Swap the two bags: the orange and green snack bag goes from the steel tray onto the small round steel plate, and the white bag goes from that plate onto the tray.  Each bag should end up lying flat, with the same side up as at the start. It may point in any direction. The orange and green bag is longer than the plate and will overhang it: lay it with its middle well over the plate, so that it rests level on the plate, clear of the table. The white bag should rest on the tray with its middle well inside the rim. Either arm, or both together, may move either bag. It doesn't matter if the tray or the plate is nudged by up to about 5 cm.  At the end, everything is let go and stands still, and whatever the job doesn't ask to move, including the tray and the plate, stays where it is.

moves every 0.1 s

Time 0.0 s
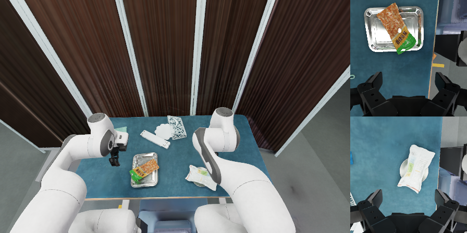C550 R544710356497600497499497400085e548622240 L417711349501600495504495400085e423622235

R500508502498501500460 L504509502500499500500
R500517504496502501460 L508517504499497500500
R499533507491505501460 L515533508498494500500
R499548510487507502473 L523548512496491499500
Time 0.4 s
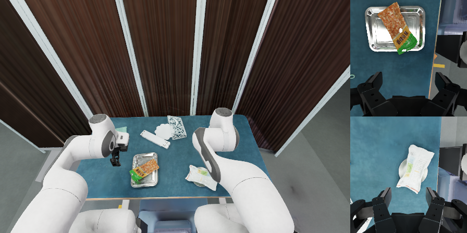C550 R544713356497600494498494400051e548621244 L418714350501600495507495400085e423621237

R498562514481511503487 L531564516494487498500
R497571517476513505500 L536574518492484498500
R497573520473515505500 L539580520491482498500
R498573523472516505500 L540582520491481498500
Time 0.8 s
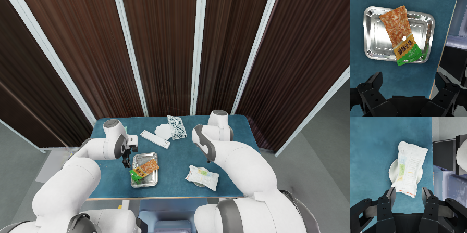C550 R544731357493597475488474404044e548616266 L427732355503600491521491403085e424617253

R498574523471516505500 L538583519491480498500
R497574521471516505500 L537583518491480497500
R497570516473514505500 L531577516491482497500
R496565512476513504500 L526572515492484497500
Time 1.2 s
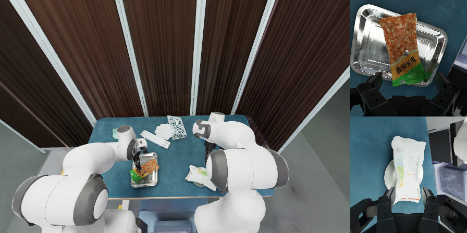C550 R543751361484587453478451416044e548618298 L435754358506599485538484409085e424615278

R496554508482510503500 L519561512494488498500
R495544504486508502500 L515553509496491498500
R495530502491506501500 L511540506497494499500
R495520501494505501500 L510530504498495499500
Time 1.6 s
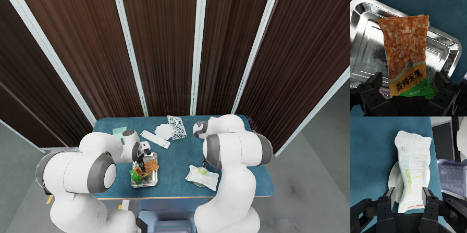C550 R543765361480580443474440424044e548626315 L438769360508598482544480412085e425619295

R496511502497504501500 L508518503499496499500
R496505502498503501500 L508510503
R497503502499503500500 L507506502
R497502502499503500500 L507504502
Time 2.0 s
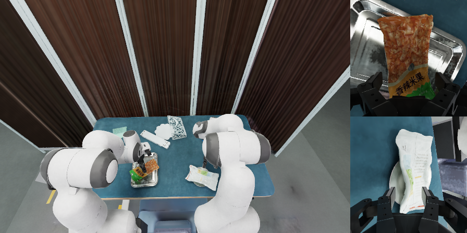C550 R543766361480579443473439425044e548627317 L438771360509598482545480413085e425620298

R497502502499503500500 L507504502
R497502502 L506505501
R497503501 L505505501
R498503501 L502504501
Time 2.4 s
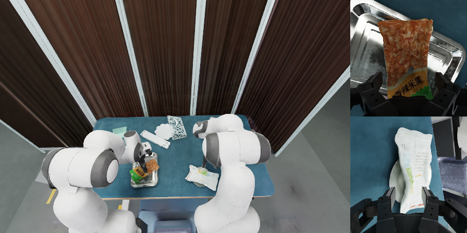C550 R542766362479579443472439426044e548627317 L440772361510598482546479414085e425620299

R499503500 L501503501
R500502500
hold
hold
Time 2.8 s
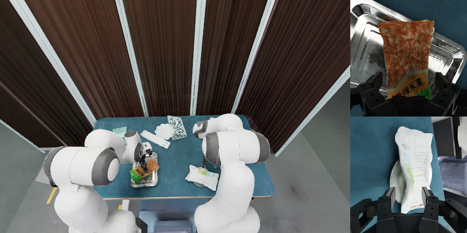C550 R542767362479579442471439427044e548627318 L440773361510598482546479414085e425621300

L499498500
L499498499
L499498499
L499498499
L499498499
L499499499
L499498499
L499498499
L499499499
L499499499
L499499499
L499499499
L499499499
R498504497 L498505499
R496508495 L496512499
R495512491 L496519499
R495517488 L497526498
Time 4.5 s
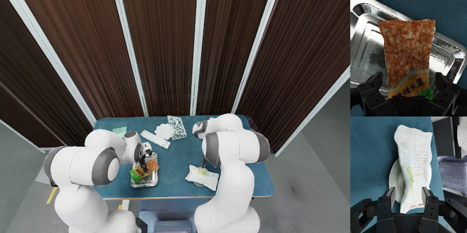C550 R541767361478578442472438427044e548628318 L440774361510598482547480414085e425621301

R496520487 L499526497
R496521487 L500523496
R497520488 L502518496500501500500
R497518489 L503513496501502500500
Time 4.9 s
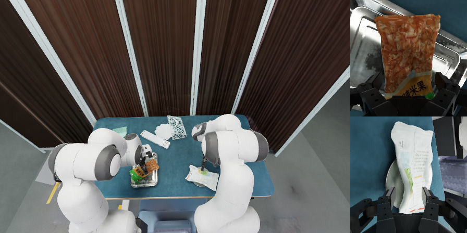C550 R540771358478578441471437427044e548628320 L439778360509598482547480414085e425622304

R498515492 L503509497
R498514493502499500495 L504509496504502502500
R498513494502499500495 L505510496507502503500
R498513493502499500494 L505511495509502505500
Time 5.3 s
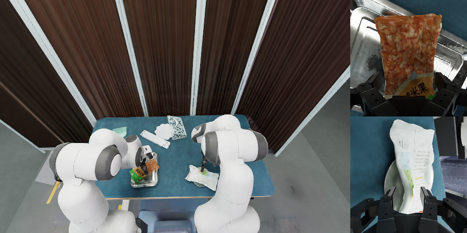C550 R540773357478578441471437427039e548629320 L440779360508599487547485413085e426623305

R498513493 L504511493509501506500
R498513493 L502510493509502507500
R498512494 L501509495509502506500
R499511495 L500507496506502505500
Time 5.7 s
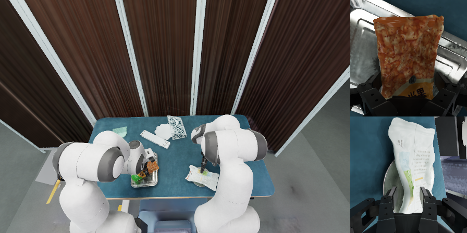C550 R539774356478578441471437427037e548629321 L441781359503600496548495413085e428623304

R499509496 L500506496503502503500
R499508497 L500505497501502502500
R499508497 L499504499
R500507497 L499504499
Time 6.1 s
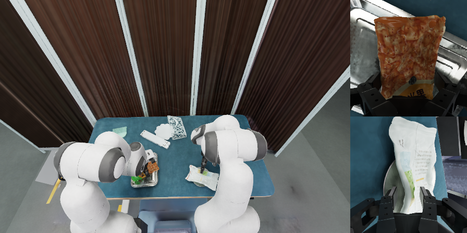C550 R539775355478579442471438427037e548629321 L441781358502600498548497413085e429623304

R500505497 L499504499
R500504498 L500504499
R500503499 L501504499
L501504499
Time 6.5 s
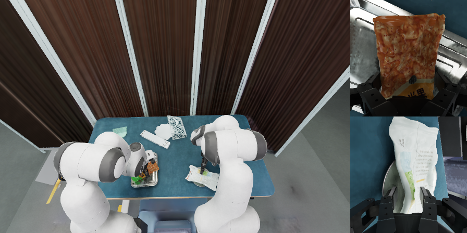C550 R539776355479579442472439426037e547629321 L440782358501600498547498412085e429623304

L501504500
L500503500
L500502500
hold
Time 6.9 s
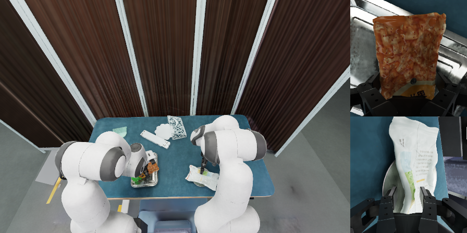C550 R539776355479579442472439426037e547629321 L441783358501600498547498412085e429623305

hold
L500499502
L500499502
L500499502
L500499502
L500499502
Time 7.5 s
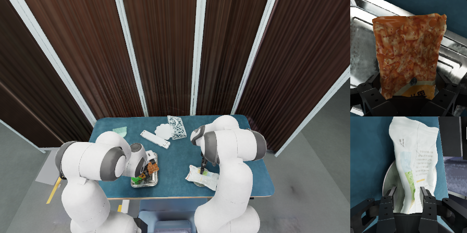C550 R539776355479579442472439426037e547629321 L441783358501600498547498412085e429623305

hold
hold
hold
hold
R501500501500500500463 L500500500500500500483
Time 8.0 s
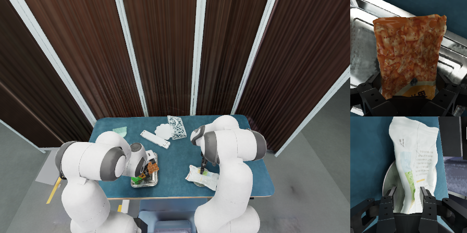C550 R539776355479579442472439426037e547629321 L441783358501600498547498412084e429623305

R501500501500500500463 L500500500500500500483
R501500501500500500463 L500500500500500500485
R501500501500500500475 L500501499500500500487
R501500501500500500476 L500501499500500500487
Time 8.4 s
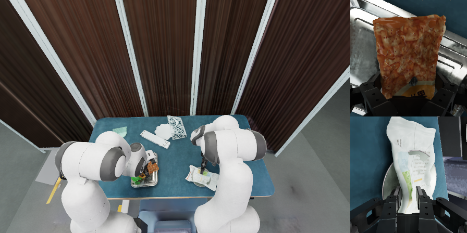C550 R539776354479579442472438426025e547629320 L441782358501600499547498412081e429623305

R501500501500500500476 L500501499500500500487
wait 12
R501491501 L500493499
R501481501 L500485499
R499463502 L498470499
R498445502 L496455499
R483428505 L485440499
R470418507 L474429499
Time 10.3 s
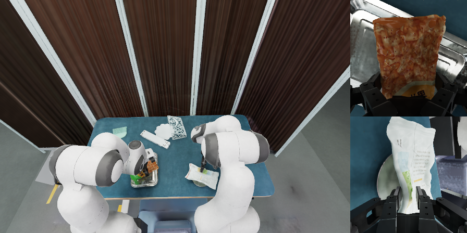C550 R537768355478578442473437427024e547626316 L440776359500600497548497412081e427620299

R450429509 L456434497
R433444510 L442444494
R423464510 L433460490
R420478510 L431473489
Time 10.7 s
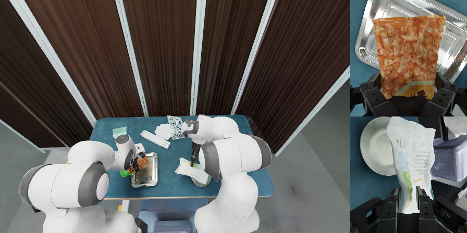C550 R518755359478580444474439425024e543622308 L424764360500600498549499413081e422616284

R421485512498500498490 L432481489
R423488515498501498490 L435485491
R423491518 L436485492500503499490
R423493520 L437484494500503499490
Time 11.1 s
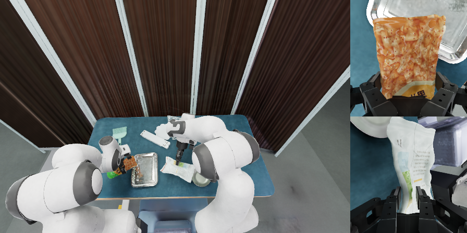C550 R495753361479580443474439425024e537624311 L404763357500600498549499413081e418616281

R422493521498501499490 L441484496500503499490
R421493522 L445484498500503499490
R419492522 L455485499500503499490
R419491522 L463487500499503499490
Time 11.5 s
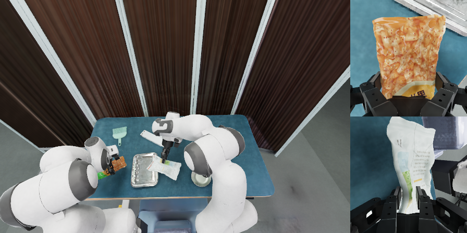C550 R472754365479579443475439425024e530629318 L387761356500600499549500413081e415616280

R418492522 L473489501499503499490
R418494522 L480491501499503499490
R427503520 L487493501499503499490
R437512519 L492494501499503499490
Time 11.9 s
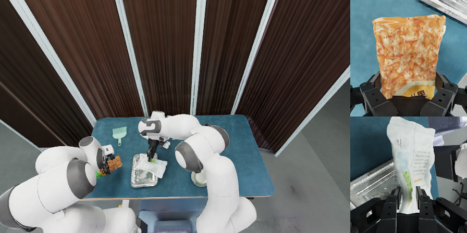C550 R449757368480580443475439425024e521637325 L382760356499600500550500413081e414616280

R457519516 L495494501499503498490
R473522513 L496494501499503498490
R486516511 L496494501499503498490
R493508509 L497494501499503498490
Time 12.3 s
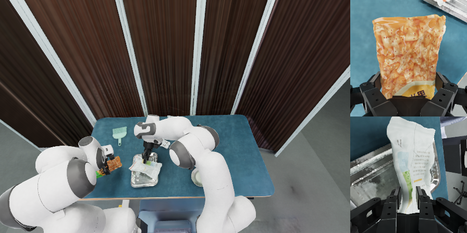C550 R442768370479579442474438426024e516646331 L381760356500600499548499412081e414616280

R495496508 L498494501
R495487508 L499495501
R496482507 L501497500
R496481507 L503498500
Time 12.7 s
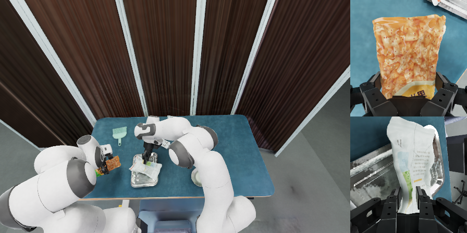C550 R441770370479578442474438426024e515648332 L380759356500600498547498411081e414616280

R497482506 L504498499
R497482505 L504499499
R498483503 L503498500
R500486501 L503498500
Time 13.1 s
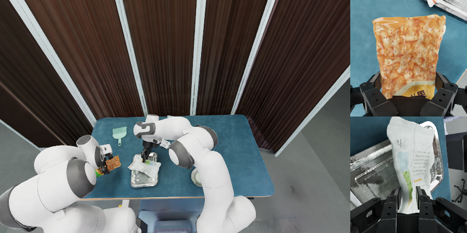C550 R439767372478579442473438426024e515648332 L380759356501600498547498412081e414616280

R503490499 L503498500
R505494499 L503498500
R505498499 L503498500
R504501498 L503498499
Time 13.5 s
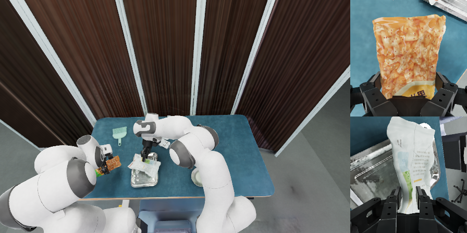C550 R440765372479579442473438426024e516647332 L381759356501600498547498412081e414616280

R503502498 L502498499
R501502497 L502499499
R501502497 L501499499
R501502498 L501500498
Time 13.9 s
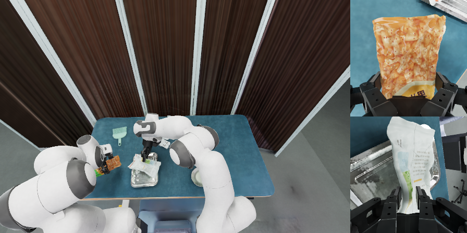C550 R440765372479579442473438426024e516647332 L381758356501600498547498412081e414616280

R501501499
hold
hold
hold
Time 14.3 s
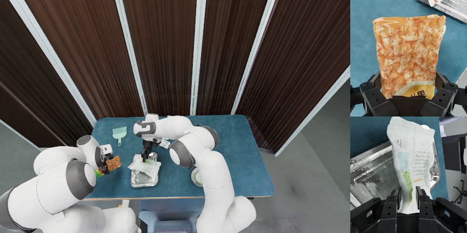C550 R440765371479578442473438426024e516647332 L381758356501600498547498412081e414616279

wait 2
R499508500
R499515499
R499521498
R498524497
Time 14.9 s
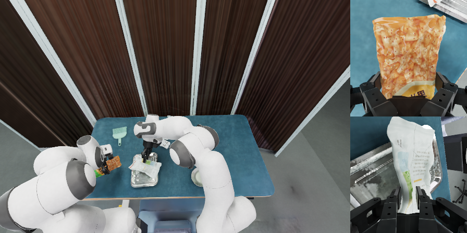C550 R441768371479579442472439426024e516647332 L381758356501600498547498412081e414616279

R496525498
R495525499
R494523500
R494520500
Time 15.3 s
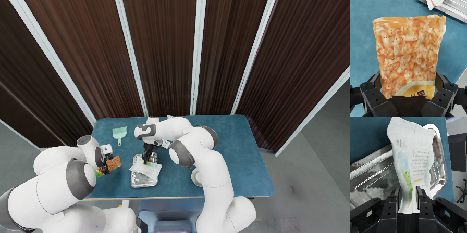C550 R441772370479579442471439427024e516649333 L381758356501600498547498412081e414616279

R494515501
R494512502500497501490
R494509502500497502514
R494508503500497502514
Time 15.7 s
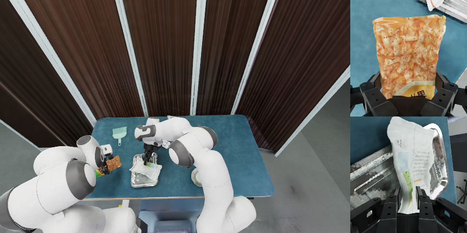C550 R441773370480579442471439427026e515650334 L381758356501600498547498412081e414616279

R494508503500498502514
R494508503500498502510
R494508503
R494507504
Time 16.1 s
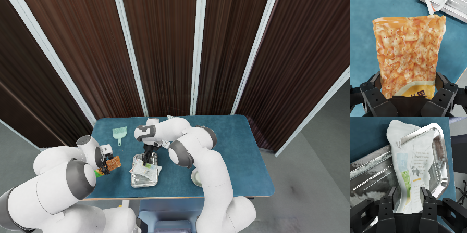C550 R441775369480579442473438426038e515651334 L381758355501600498547498412081e414616279

R495505504
R497503504
R499500502
R501498501
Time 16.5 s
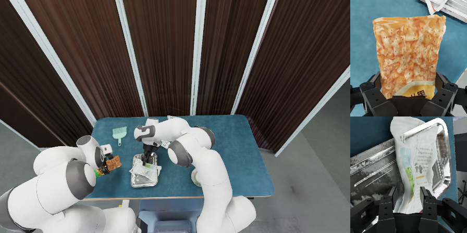C550 R439776371479579442474438426038e514653335 L381758356501600499547498412081e414616279

R502498500
R502493500500500499506
R503489501500500499506
R505482506500500499506
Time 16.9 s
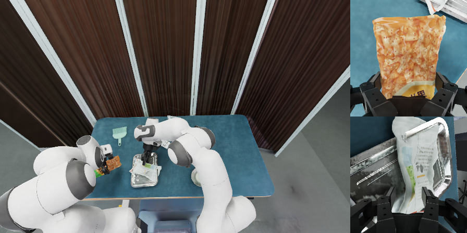C550 R439776372479579442474439426044e514652335 L381758356501600499547498412081e414616279

R508474511
R520462515 L510500500
R531452516 L521500499
R551448506499504499540 L540500498
